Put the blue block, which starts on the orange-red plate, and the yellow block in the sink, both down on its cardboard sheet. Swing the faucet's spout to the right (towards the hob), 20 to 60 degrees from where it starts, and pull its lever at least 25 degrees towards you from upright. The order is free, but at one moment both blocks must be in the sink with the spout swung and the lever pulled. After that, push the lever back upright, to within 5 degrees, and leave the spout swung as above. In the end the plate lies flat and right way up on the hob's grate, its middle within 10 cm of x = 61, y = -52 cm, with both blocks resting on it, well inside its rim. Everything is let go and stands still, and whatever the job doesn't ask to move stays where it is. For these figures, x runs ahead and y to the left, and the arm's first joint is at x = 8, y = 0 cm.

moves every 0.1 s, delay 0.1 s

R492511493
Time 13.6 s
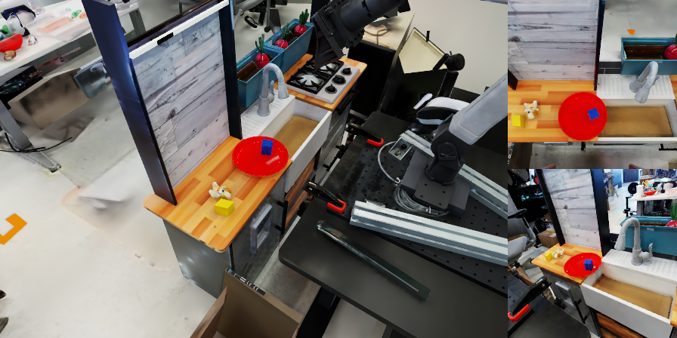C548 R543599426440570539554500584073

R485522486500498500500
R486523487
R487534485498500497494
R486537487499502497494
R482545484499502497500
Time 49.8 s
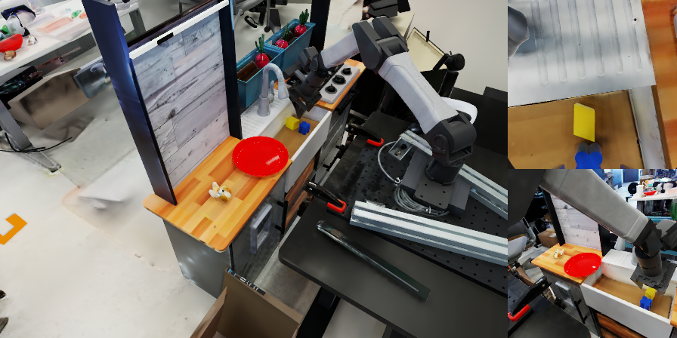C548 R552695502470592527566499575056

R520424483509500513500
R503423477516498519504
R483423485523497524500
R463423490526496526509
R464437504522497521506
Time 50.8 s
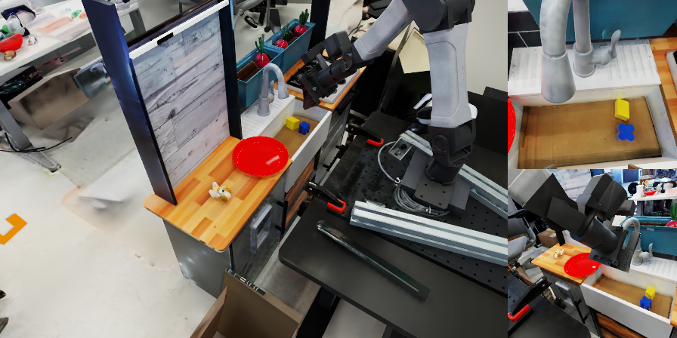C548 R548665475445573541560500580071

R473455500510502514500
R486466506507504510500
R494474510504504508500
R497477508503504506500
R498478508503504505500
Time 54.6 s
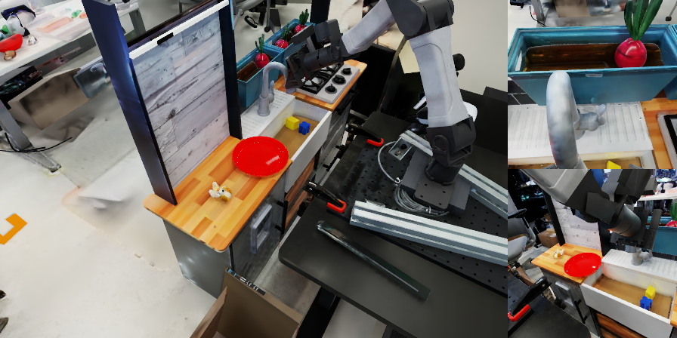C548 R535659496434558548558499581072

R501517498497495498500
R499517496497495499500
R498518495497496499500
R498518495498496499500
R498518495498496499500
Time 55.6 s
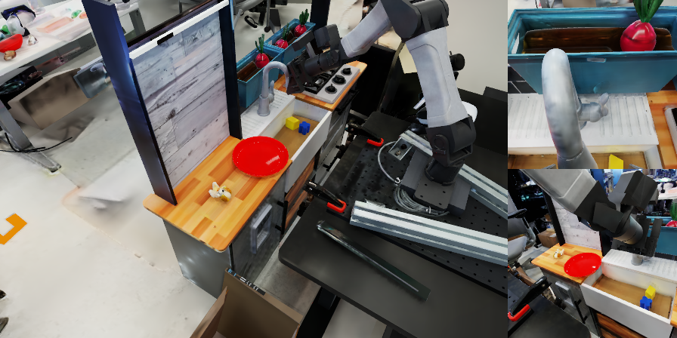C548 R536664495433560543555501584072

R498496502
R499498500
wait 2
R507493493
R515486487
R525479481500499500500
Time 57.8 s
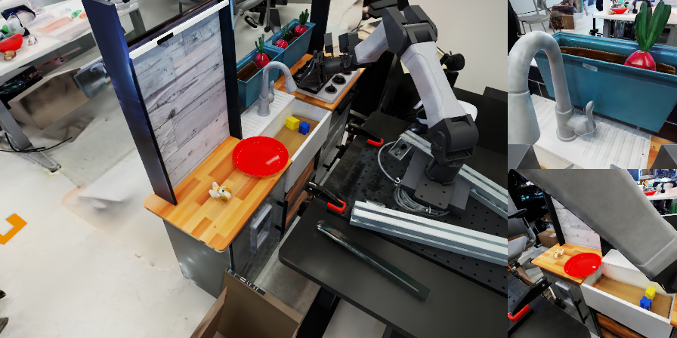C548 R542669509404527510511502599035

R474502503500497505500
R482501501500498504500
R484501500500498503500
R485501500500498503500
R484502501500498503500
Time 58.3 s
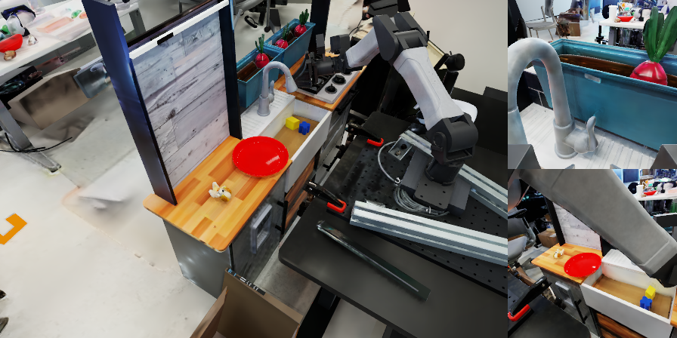C548 R535669511403523507508501600035

R484503499499498503500
R484504498499498503500
R485504498499498503500
R486503498499498503500
R489502498
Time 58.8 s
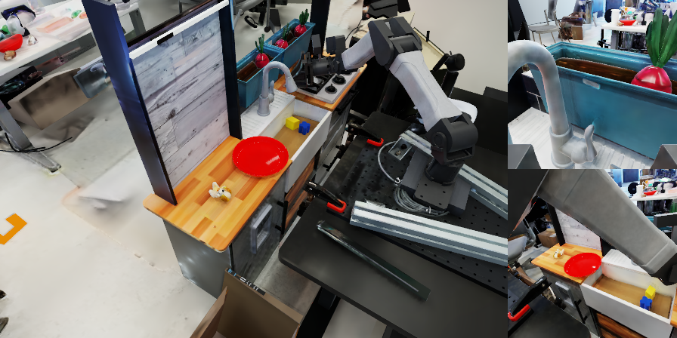C548 R531670511402521505506502600035

R492501498
R493501498
R494501498
R494502497
R494503497
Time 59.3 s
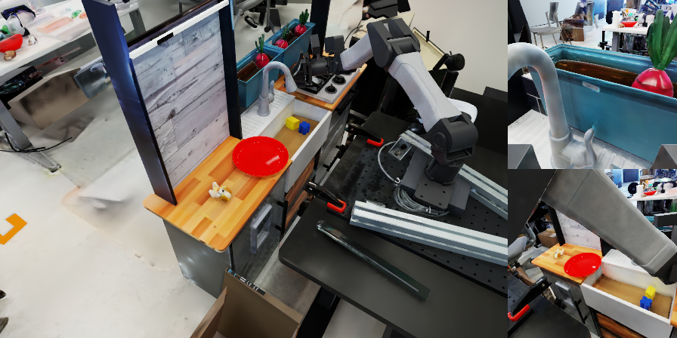C548 R530670512402520505505502600035

R495503497
R496502498
R498500499
R500498501
R501498501
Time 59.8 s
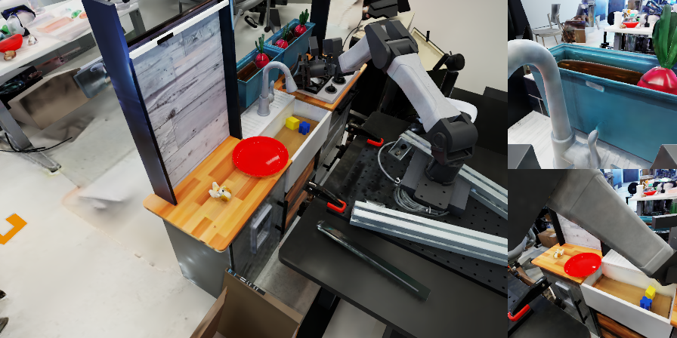C548 R528671511402519504505503600035

R501499501
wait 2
R495500501
R489501501
R483502501
R479505499
R485507499
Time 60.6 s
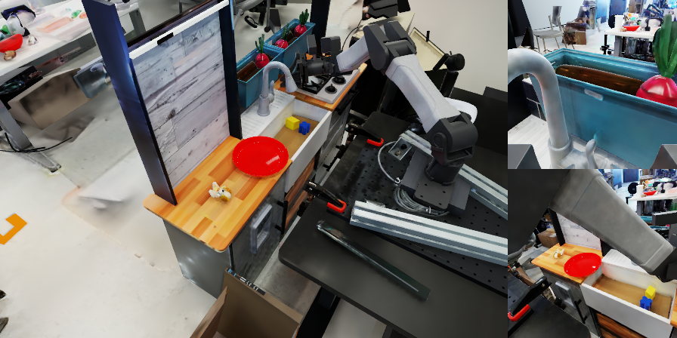C548 R524670511402517502503501600035

R488508500499502498500
R491508503499503498500
R491507505500504498500
R494507505499504498500
R493508502499503498500
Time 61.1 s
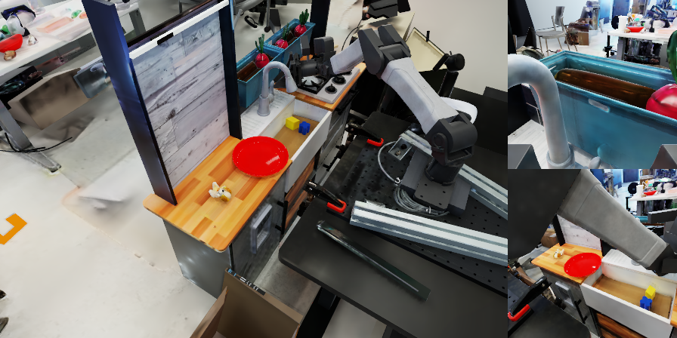C548 R520670510402517502502501600035

R492508502499503498500
R491508503499503498500
R491508503498503498500
R494508502498503498500
R497508501497503498500
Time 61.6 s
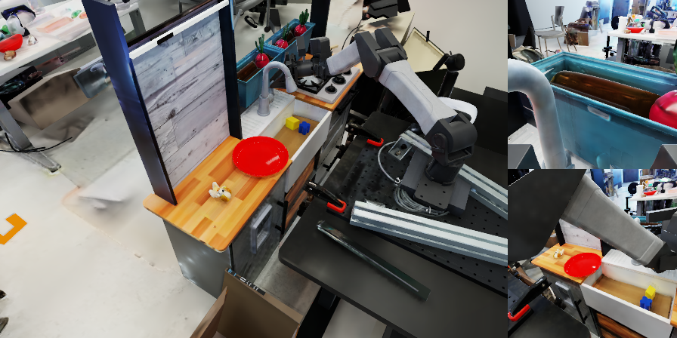C548 R517670511402517502502500600035

R500509501497503498500
R501509502498503498500
R501508502498503498500
R501507502498503498500
R500506502498503498500
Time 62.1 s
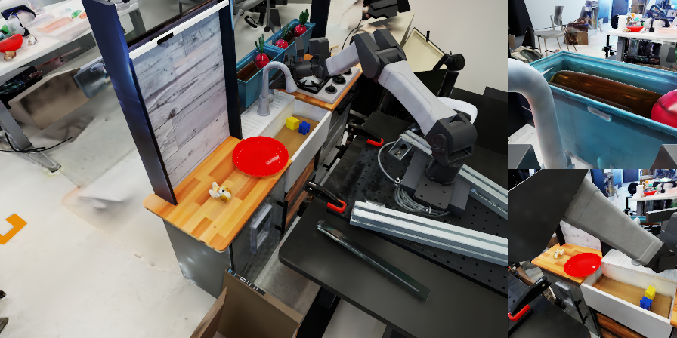C548 R516671511402518503503501600035

R500504501
R500503500
R500503498
R500502498
R500502498
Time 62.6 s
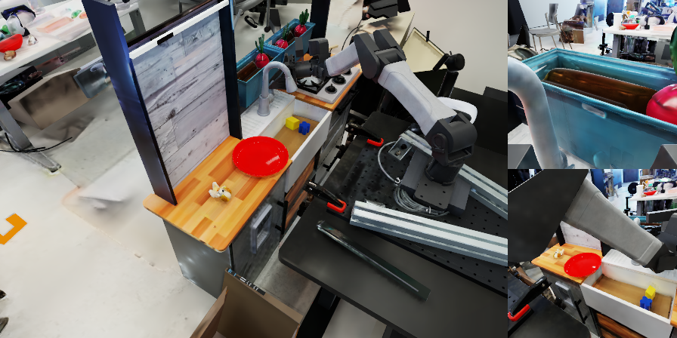C548 R516672512402519505505501600035

R500502498
R500502498
hold
hold
R500500499500500500473
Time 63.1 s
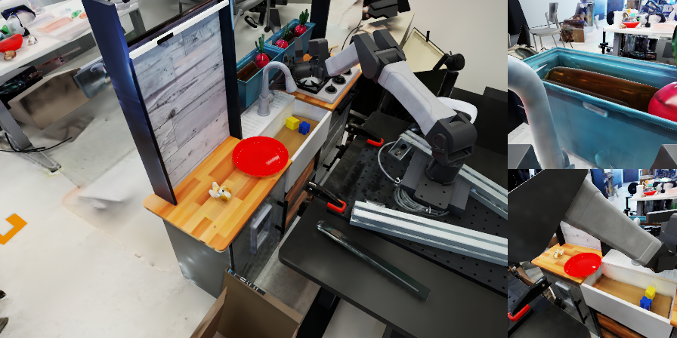C548 R516672511402519505505502600035

R500500500500500500473
R500500499500500500486
hold
hold
hold
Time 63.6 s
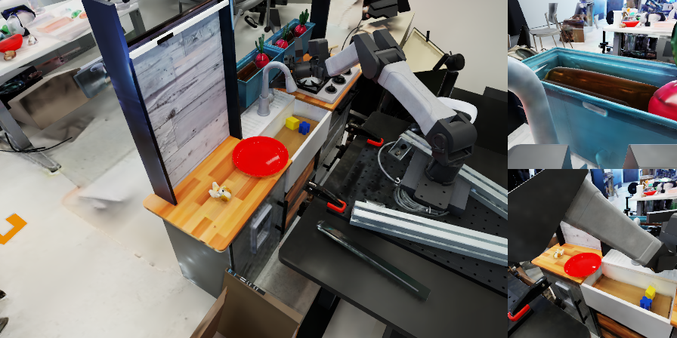C548 R516673511402519505505504600010

R502500500503499501500
R504500500504500502500
R507500499508500504500
R511500498512501506500
R513500497515501507500
R514501496515502508500
R511500497511502506500
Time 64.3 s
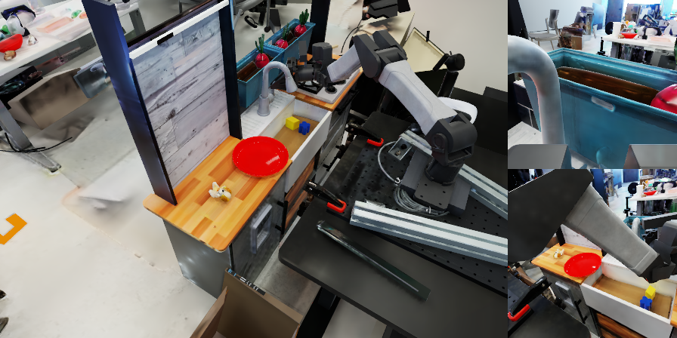C548 R518673510401513507506494600011

R510500497511502506500
R509500497512502506500
R509500498512502506500
R509501497513502507500
R509501497514502507500
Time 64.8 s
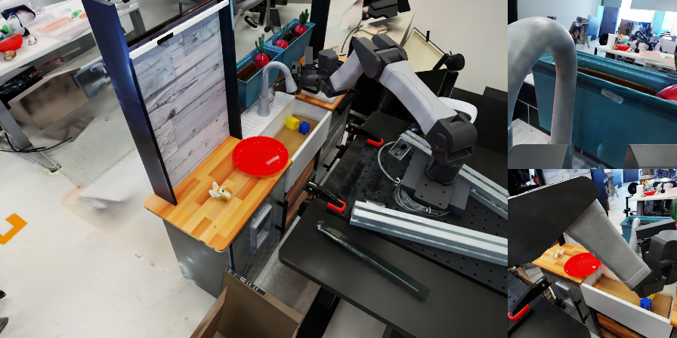C548 R521674509401505510509484598010

R508501497513502507500
R507501497512502506500
R507500498509502504500
R506500499507502503500
R505499499506501502500
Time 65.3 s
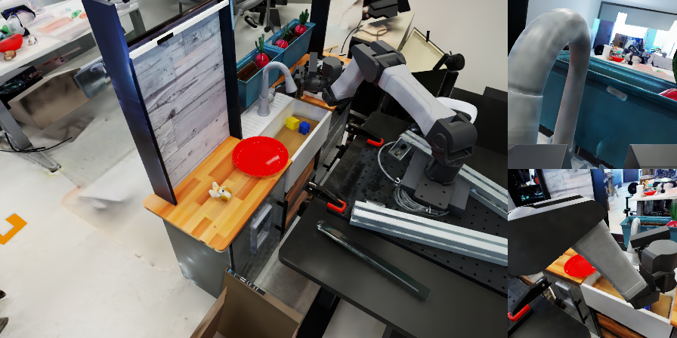C548 R522674508401499512512477597011

R505499499506501501500
R505499499505501501500
R505499499505501501500
R503498499505500501500
R502497500504499501500
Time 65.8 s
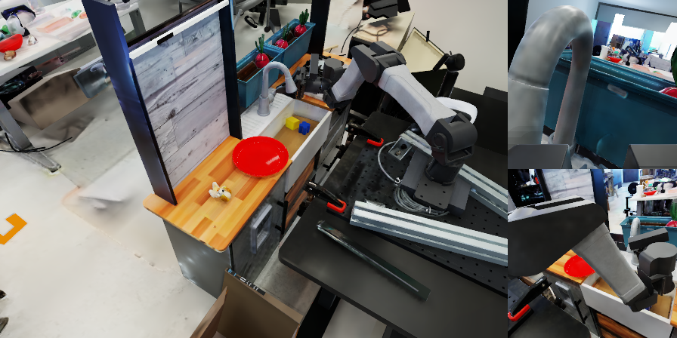C548 R523675508401498514514476596010

R501497500504499501500
R500497500504499500500
R500497501503499500500
R500497501
R500497501
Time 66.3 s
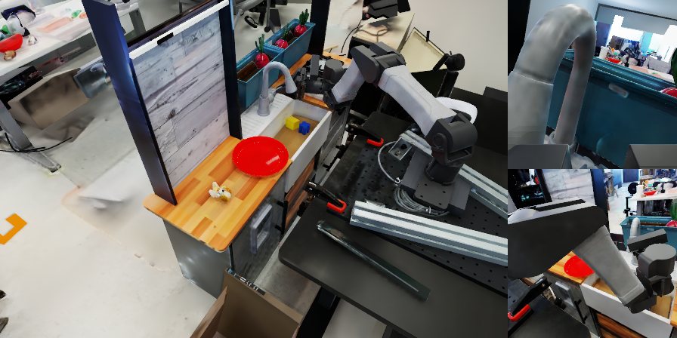C548 R523675508401498514514474596010

R500497501
R500497501
R500497501
R498496501500499500500
R497495501498499499500
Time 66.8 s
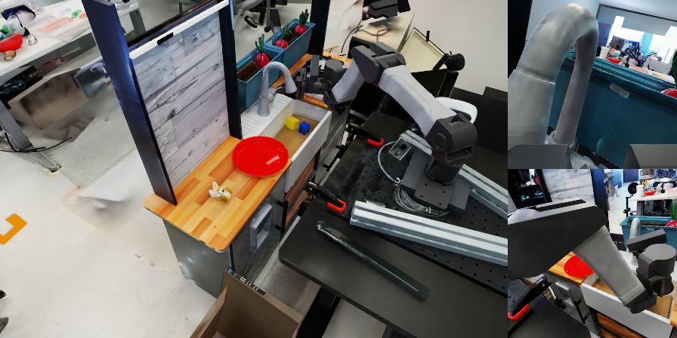C548 R523675508401498513514473595011

R494494502494497496500
R491493502491496494500
R487492504486496492500
R484489507481497490500
R485490506481498491500
R485492507480500491500
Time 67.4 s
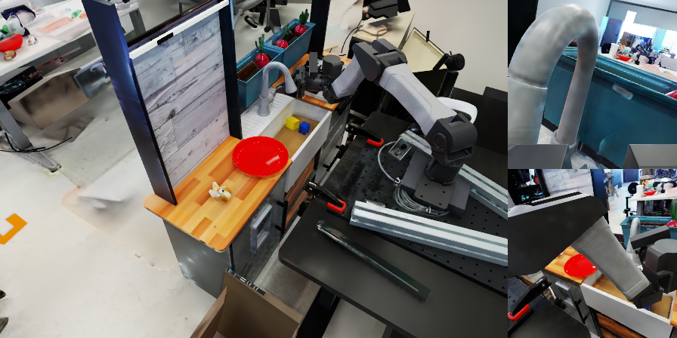C548 R522675508400503506506475597010

R485493507480502490500
R486494507481503491500
R486495507480505490500
R486496508479505489500
R488497507482506490500
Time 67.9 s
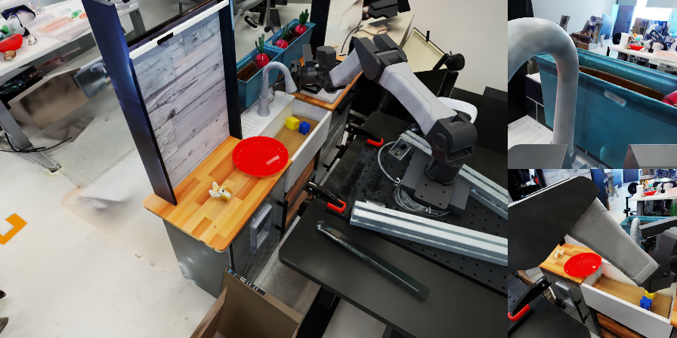C548 R519673509401510500499489599010

R490498506484506490500
R491499505487506491500
R492499505488506492500
R493499504491506494500
R495499504493506495500
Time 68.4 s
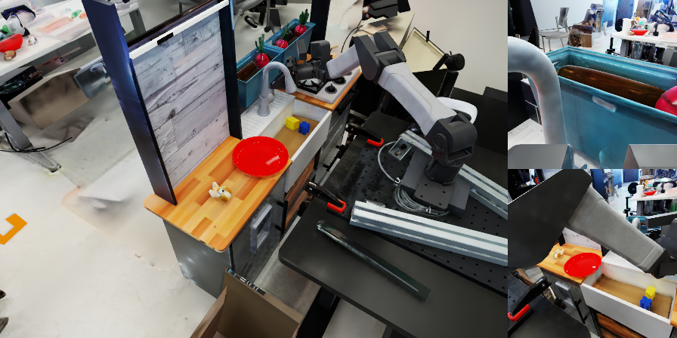C548 R518673510401516500499498600010

R495499503493506496500
R495499503493506496500
R495499503493506496500
R495499503493506496500
R496499503494505496500
R498499502495504497500
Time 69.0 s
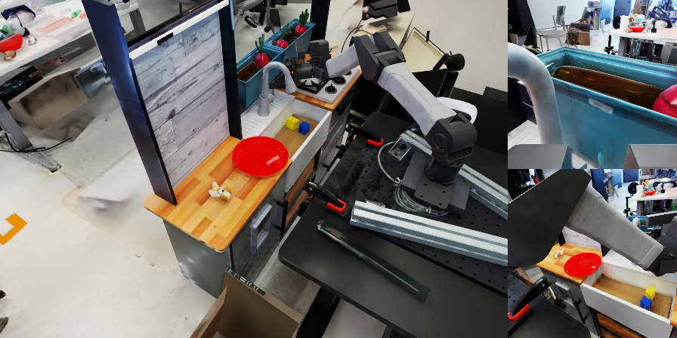C548 R517673511402517501502501600010

R499499501497503498500
hold
hold
hold
hold
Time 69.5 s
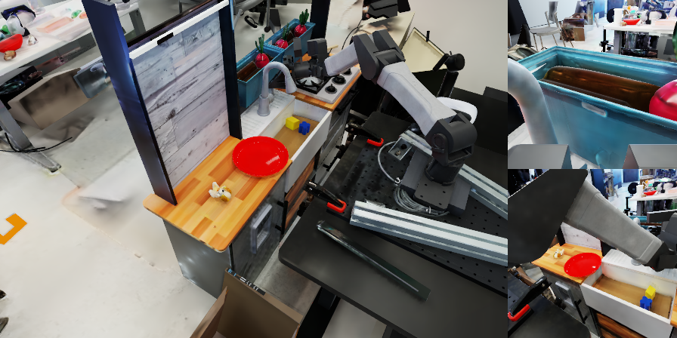C548 R516673511402520504505504600010

hold
hold
hold
hold
hold
hold
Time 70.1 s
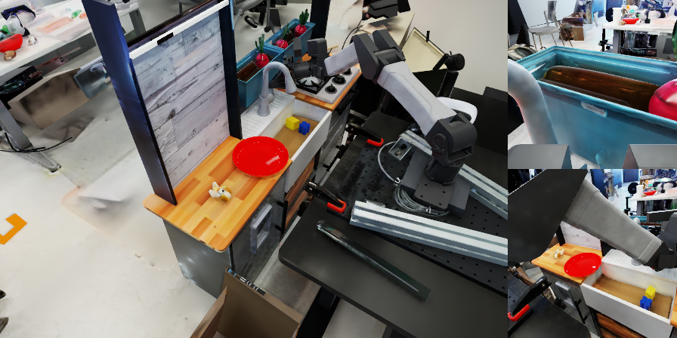C548 R516673511402521505506504600010

R501499499500498501522
R501499500500499500522
R501499500500499500514
hold
hold
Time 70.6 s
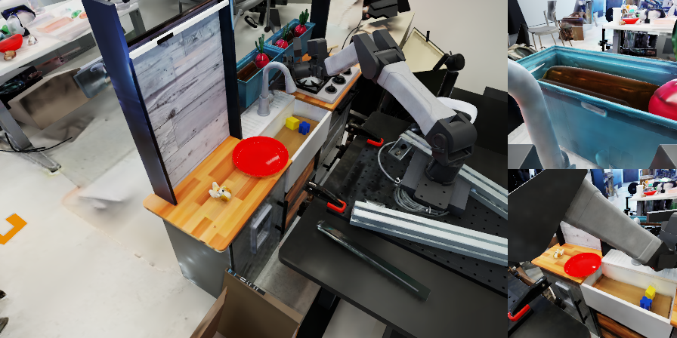C548 R516673511402521505506504600033

hold
hold
hold
R505498500
R511496501
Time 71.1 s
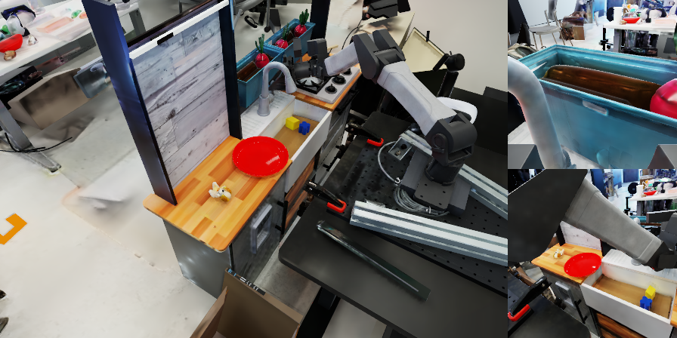C548 R516673511402521504505505600032

R520495502
R530493503
R539490504501502500500
R543486504
R545486503502506496500
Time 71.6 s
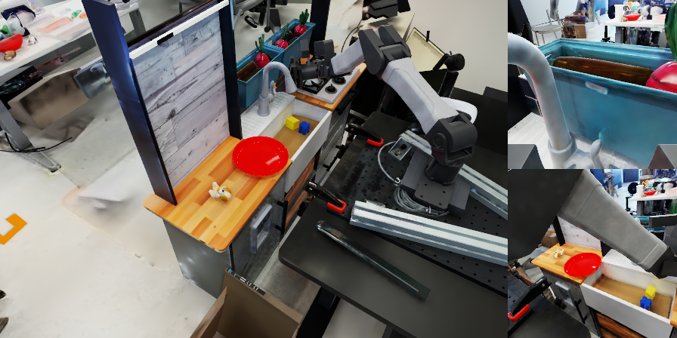C548 R524674510403522504505507600032

R545488501502509493500
R531492501501507493500
R532496503501511489505
R537503504500515485505
R543509499497519481506
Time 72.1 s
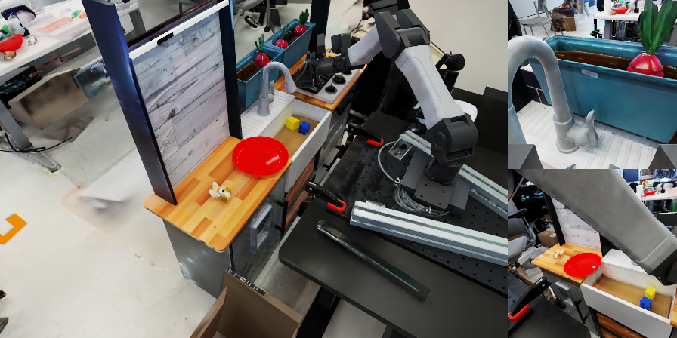C548 R539670508406530512515506599037

R544510503497520479500
R538512504496520477505
R531514502494519477505
R525518499492518476506
R521521495490518475500
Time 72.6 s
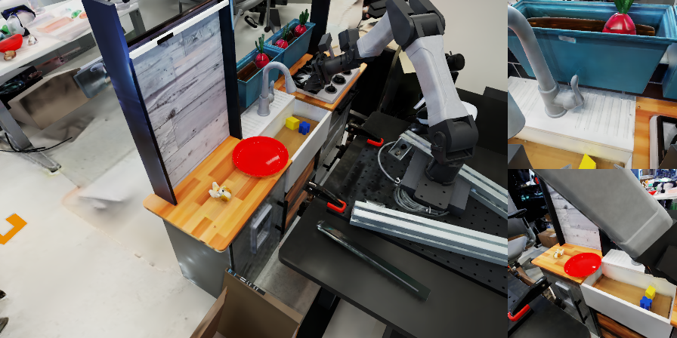C548 R551672509420553528536505593042

R515522491488517475505
R512520491488516475500
R511515495488517476505
R511512500490518478500
R512513500491515483500
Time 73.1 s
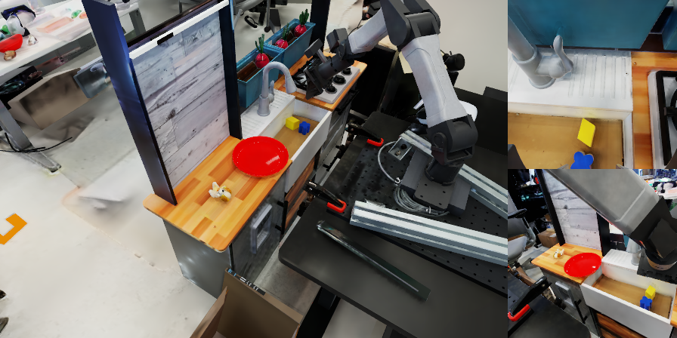C548 R553678505440574530548504588048

R513520495490514484500
R514526491489514485500
R513531489488514484500
R510534487488512486500
R510535486488511486505
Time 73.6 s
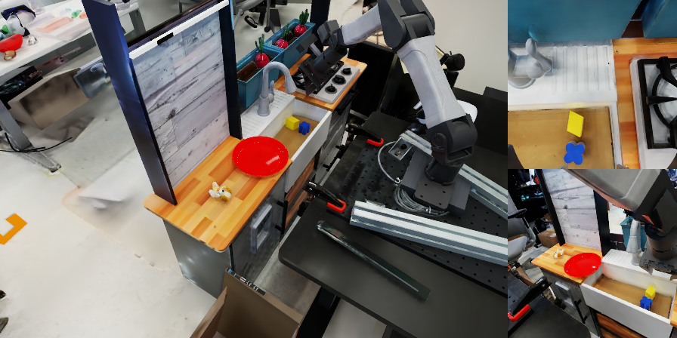C548 R554677507456584531558500581048

R511534485488511486505
R511530488490510489500
R510526490493508492500
R509524491494506494500
R507523493495505496500
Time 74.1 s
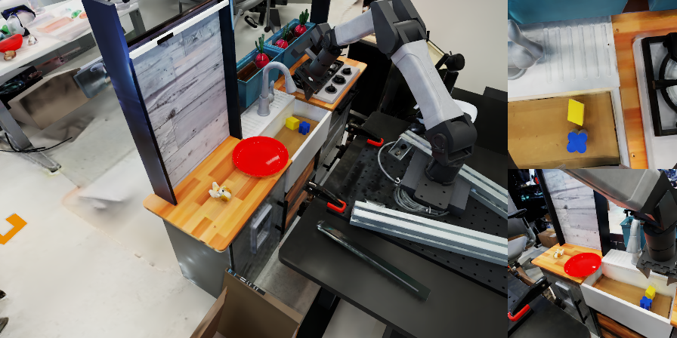C548 R555680505466590528563500578053

R505522494496505496500
R504522495496505497500
R504519495497504497500
R502512496498502498500
R500503499
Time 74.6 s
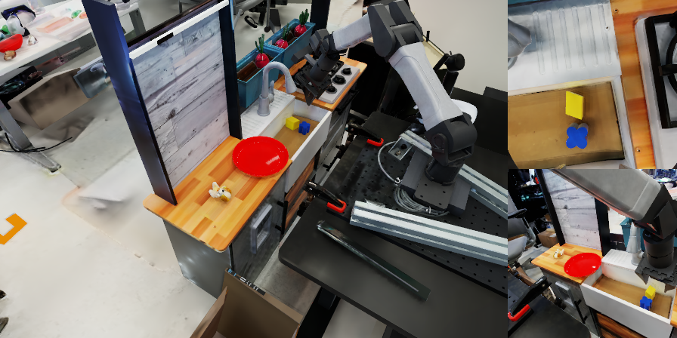C548 R557685503470592525566501576053

R498497502
R498497502
R499497503
R499497503
R499497503
R499497503
R499497502
R499498502
R499498502
R495508500
R491519498
R487533495
R484546493
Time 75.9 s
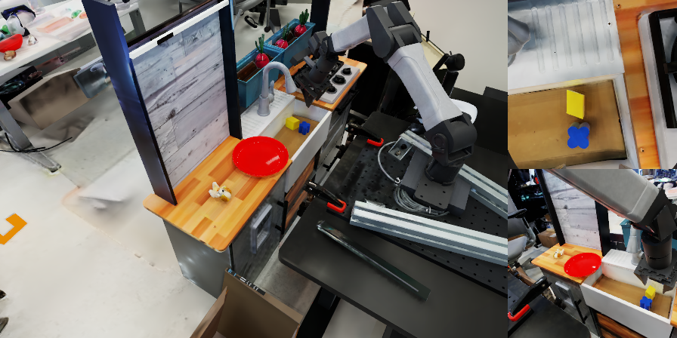C548 R556687503470592525566500576053

R489540493
R492536496
R493530502502502501500
R494530506504502502500
R495532505503502501500
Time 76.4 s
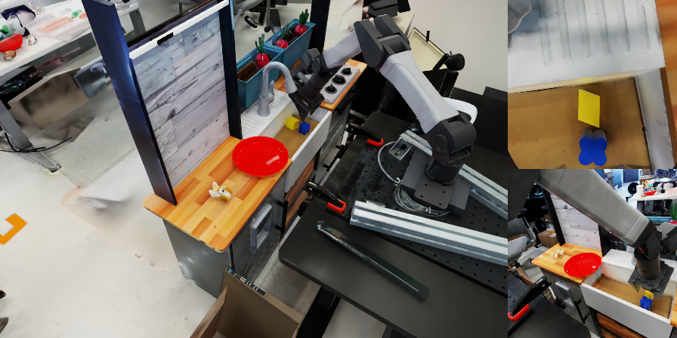C548 R552701499470592524565501576053

R497525502
R497522503
R497518504
R497518506503501501500
R498516503
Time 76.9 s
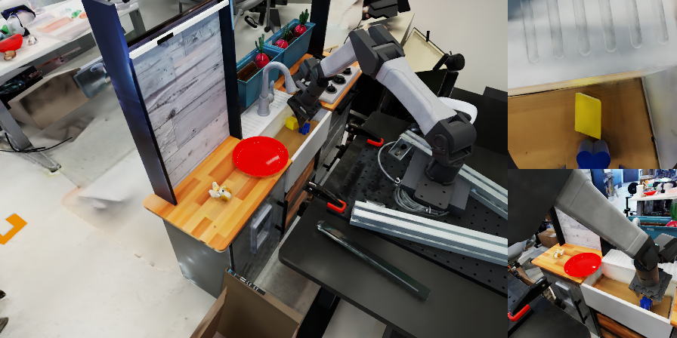C548 R552708499470592524565501576053

R499517501
R499516501
R499517502
R499517501
R499517500
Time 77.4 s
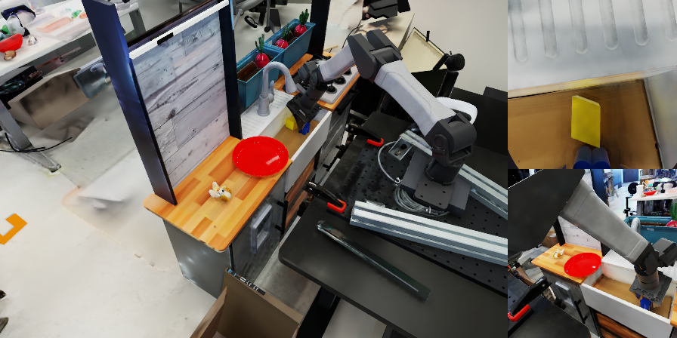C548 R551712500470592525565501576053

R499515500
R499511501
R499508501
R499507501
R499507501
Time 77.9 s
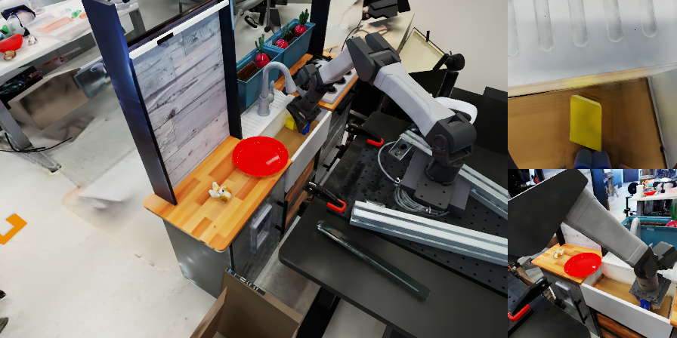C548 R551714499470592525565501576053

R499507501
R499507500
R500505499
R500503499
hold
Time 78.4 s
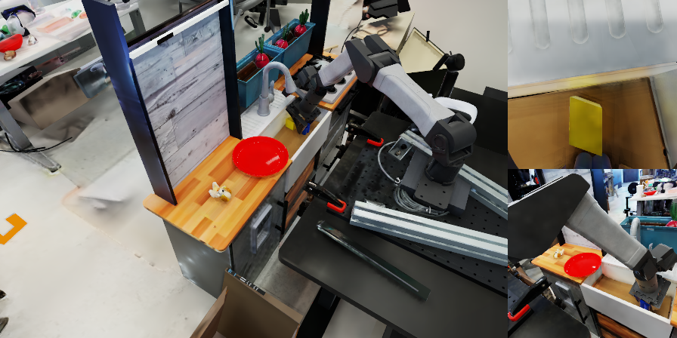C548 R551716499470592526566500575053

hold
R501500500500500500469
R501500499499500500469
R501500499499500500481
R501500499499500500490
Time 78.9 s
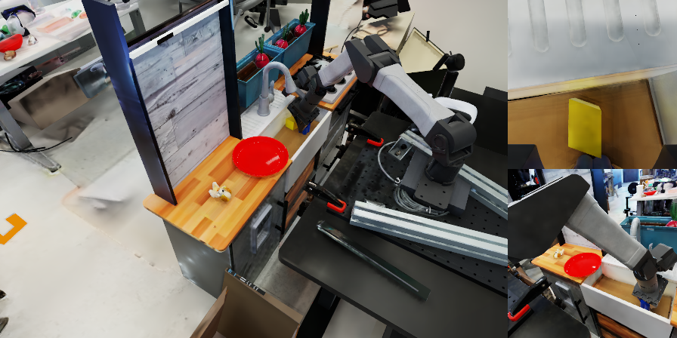C548 R551716500470592526566500575032

R501500499499500500490
R501500499499500500490
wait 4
R501501498
R501501497
R501501497
R502501497
R502501497
R501500498
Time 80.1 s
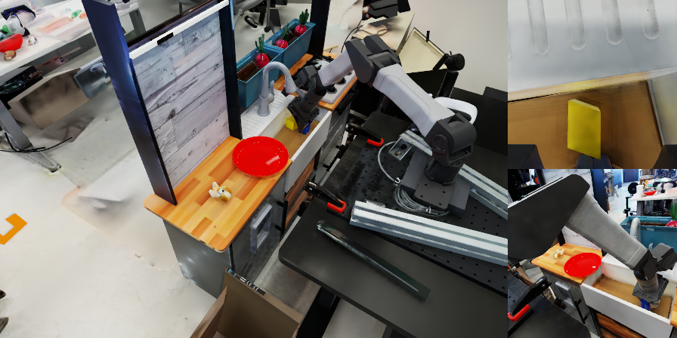C548 R551715500470592526566500575032

hold
hold
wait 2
R499490502
R498481505
R498469504
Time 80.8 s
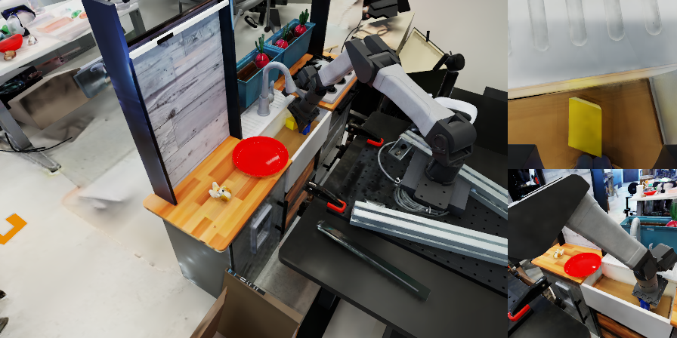C548 R551716500470592525566500575032

R499458505
R501440509
R502423515504500502490
R499431518505500502490
R508427519507500504490
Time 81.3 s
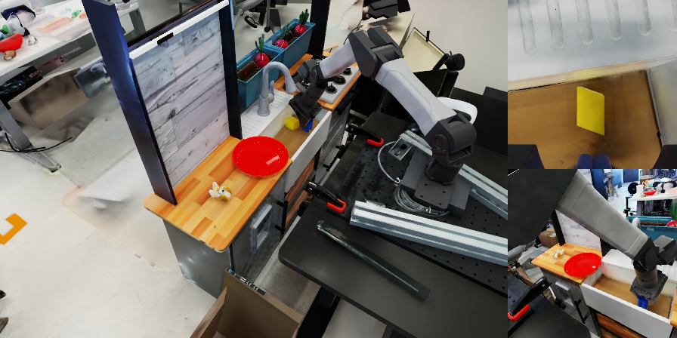C548 R552703499472593523566502575032

R519427515506500504490
R525433500509500509490
R522436494515499514490
R509443486521498519490
R492448491527496523490
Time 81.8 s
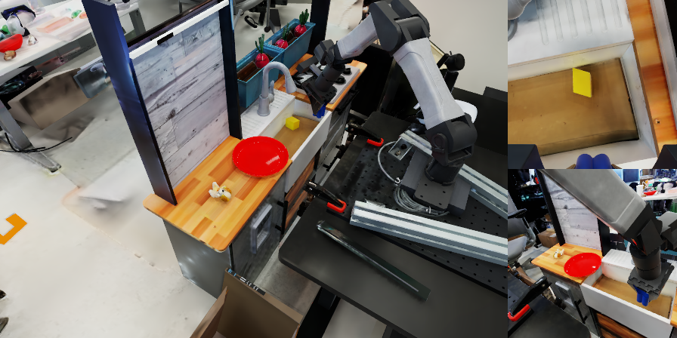C548 R562688492469592524569504572032

R482455507526496521490
R471458511523495517490
R462460510521495514490
R460461495517495511490
R464465493513495509490
